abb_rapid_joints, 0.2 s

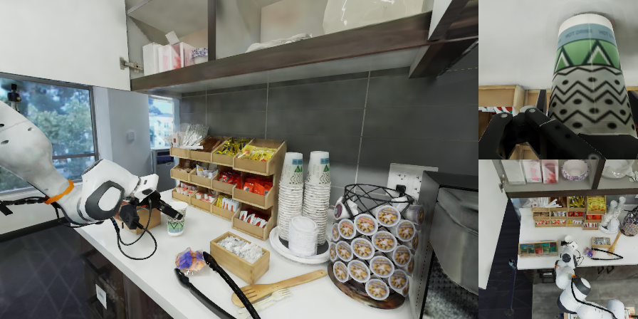R joints 75 51 -48 -121 33 192 25, 667 228 82, 73 -14 -66, 18 98 -2, 82. Camera 222 -412 435, 79 59 -16, 60 -80 2
MoveAbsJ [74.7,50.9,-47.8,-121.3,32.8,191.9,25.0], vmax, fine, tool0;
g_MoveTo 81.6;

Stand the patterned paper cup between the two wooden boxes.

MoveAbsJ [72.9,52.7,-46.2,-120.2,33.0,194.5,26.0], vmax, fine, tool0;
g_MoveTo 81.1;
